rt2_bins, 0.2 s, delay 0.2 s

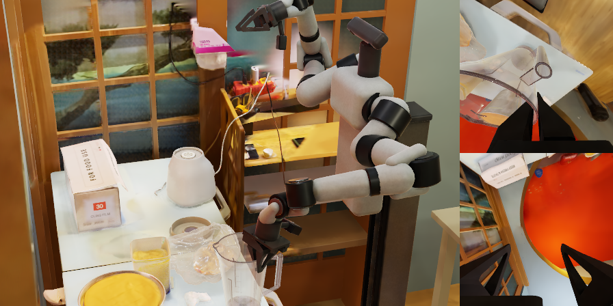R 272 -252 611, 94 -2 -35, 12 96 26, 89. L 413 346 196, 18 0 -98, -45 89 -8, 5. Camera 890 1701 1203, -26 -86 -44, -96 28 0

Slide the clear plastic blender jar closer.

0 128 128 128 128 128 128 3 129 129 125 129 128 129 255
